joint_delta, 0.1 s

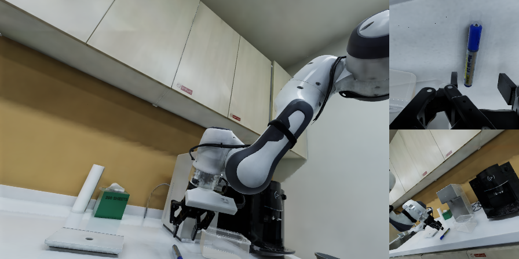R joints -5 10 23 -133 -46 157 71, 564 176 72, 40 -10 -91, 24 97 -1, 55. Camera 82 463 201, 84 -41 36, -50 -84 22

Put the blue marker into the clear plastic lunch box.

R514544474515431521555501
